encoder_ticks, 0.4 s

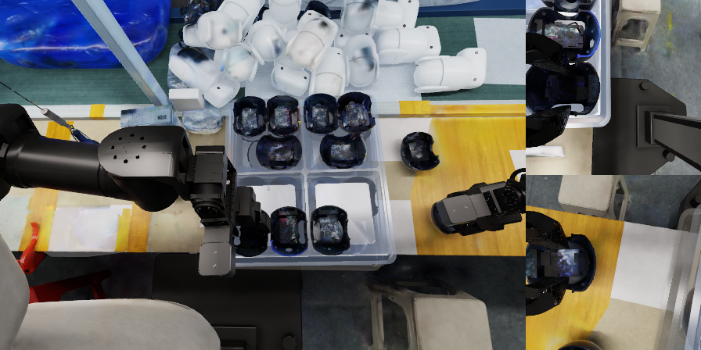R joints -24 -91 62 -78 7 -22 46, 258 -612 46, -1 0 -100, 98 20 0, 38. L joints -66 11 -94 -107 -16 9 -81, 208 -139 125, -24 -13 -96, -4 99 -13, 47. Camera 149 -200 789, 27 5 -96, 1 -100 -5
1774,1009,2751,1159,2126,1794,2572,38,1298,2172,979,833,1861,2152,1129,47

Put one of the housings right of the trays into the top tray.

1741,834,2720,980,2098,1735,2617,25,1280,2188,1008,778,1882,2184,1096,49
